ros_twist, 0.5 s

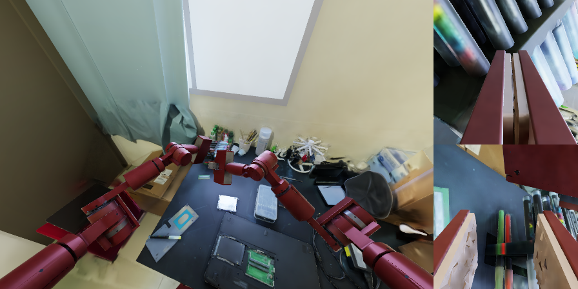R 585 30 168, 61 54 -58, 73 -10 68, 22. L 720 34 137, 59 -54 -59, 43 -41 80, 0. Base. Camera 128 0 707, 75 1 -66, 1 -100 0

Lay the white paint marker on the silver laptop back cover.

right_twist: {linear: {x: 0.142, y: -0.096, z: 0.000}, angular: {x: -0.09, y: -0.29, z: 0.02}}
right_gripper: {position: 0.021}
left_twist: {linear: {x: 0.000, y: 0.000, z: 0.000}, angular: {x: 0.00, y: 0.00, z: 0.00}}
left_gripper: {position: 0.000}
cmd_vel: {linear: {x: 0.000, y: 0.000}, angular: {z: 0.000}}
